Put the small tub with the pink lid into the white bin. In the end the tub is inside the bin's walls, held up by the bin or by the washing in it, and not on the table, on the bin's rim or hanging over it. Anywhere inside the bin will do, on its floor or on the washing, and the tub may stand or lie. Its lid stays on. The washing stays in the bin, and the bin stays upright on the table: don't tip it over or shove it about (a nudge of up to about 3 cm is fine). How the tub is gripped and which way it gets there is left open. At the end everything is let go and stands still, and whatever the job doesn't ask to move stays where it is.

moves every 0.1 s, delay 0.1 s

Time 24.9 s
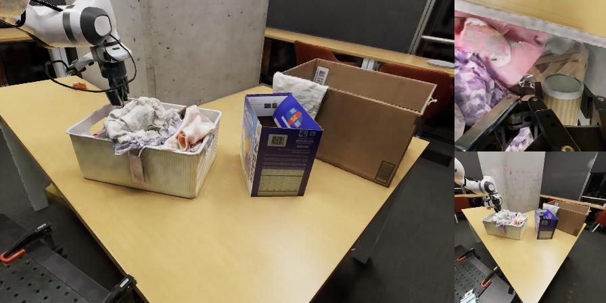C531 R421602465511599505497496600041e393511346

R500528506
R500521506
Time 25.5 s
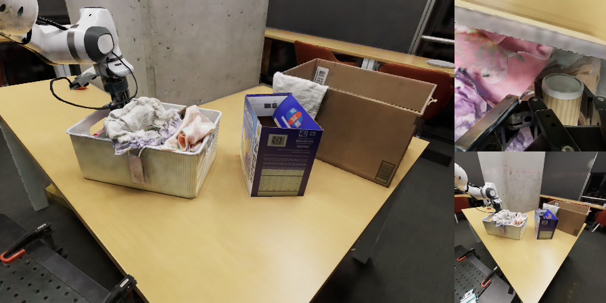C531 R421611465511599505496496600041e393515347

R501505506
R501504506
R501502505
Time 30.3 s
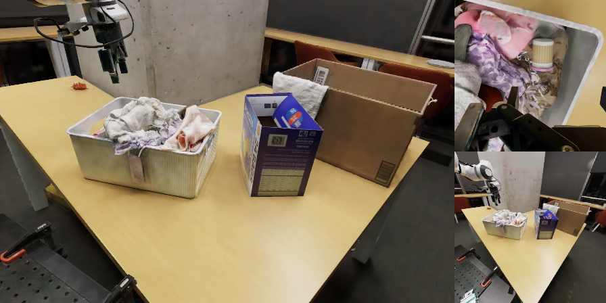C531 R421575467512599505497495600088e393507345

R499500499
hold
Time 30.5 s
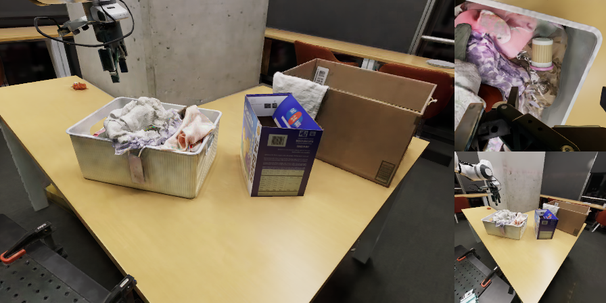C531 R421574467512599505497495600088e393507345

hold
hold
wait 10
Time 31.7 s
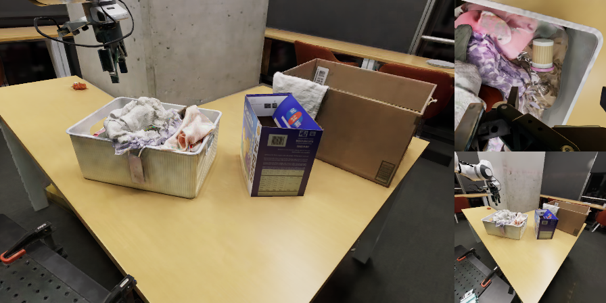C531 R421575467512599505497496600088e393507345

hold
hold
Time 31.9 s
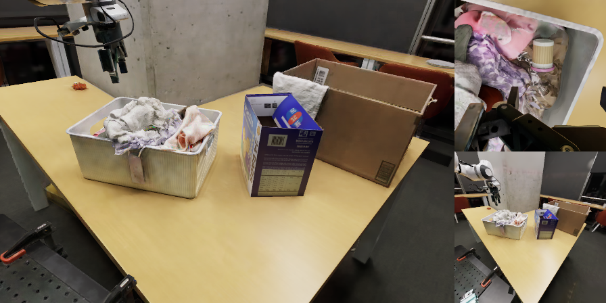C531 R421575467512599505497496600088e393507345

hold
hold
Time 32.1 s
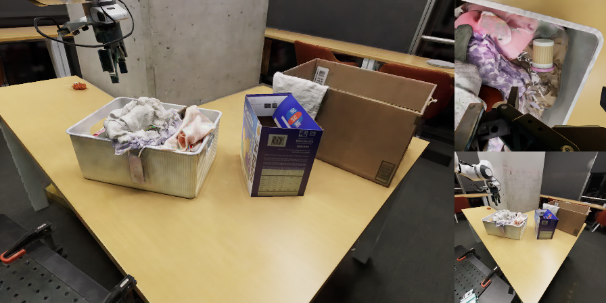C531 R421575467512599505497496600088e393507345

hold
hold
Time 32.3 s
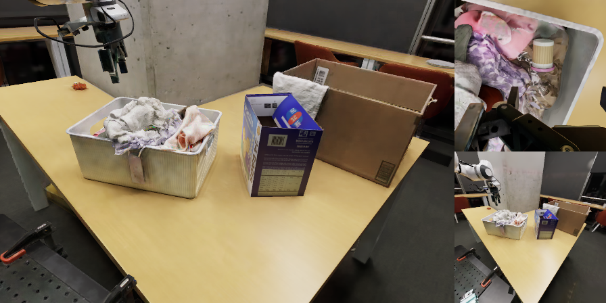C531 R421575467512599505497496600088e393507345

done
